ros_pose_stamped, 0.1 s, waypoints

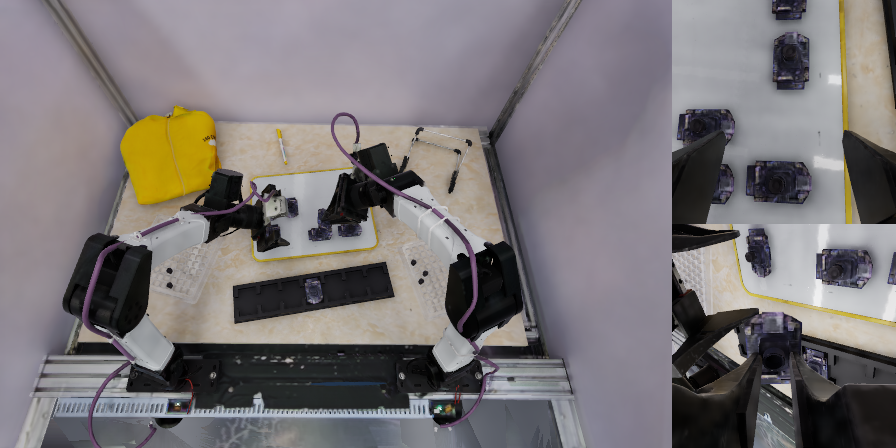R 340 -48 159, 27 62 -74, 2 -77 -64, 22. L 351 69 88, 18 -84 -51, -98 -15 -12, 87. Camera -82 -48 931, 46 -2 -89, 0 -100 2
right_pose: {position: {x: 0.3405, y: -0.0481, z: 0.1594}, orientation: {x: -0.932, y: 0.037, z: -0.130, w: 0.336}}
right_gripper: {position: 0.0217}
left_pose: {position: {x: 0.3511, y: 0.0691, z: 0.0882}, orientation: {x: 0.638, y: -0.589, z: 0.407, w: 0.284}}
left_gripper: {position: 0.0866}

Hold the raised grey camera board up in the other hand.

right_pose: {position: {x: 0.3445, y: -0.0381, z: 0.1794}, orientation: {x: -0.908, y: 0.018, z: -0.117, w: 0.402}}
right_gripper: {position: 0.0000}
left_pose: {position: {x: 0.3461, y: 0.0392, z: 0.1482}, orientation: {x: 0.566, y: -0.509, z: 0.510, w: 0.400}}
left_gripper: {position: 0.0874}
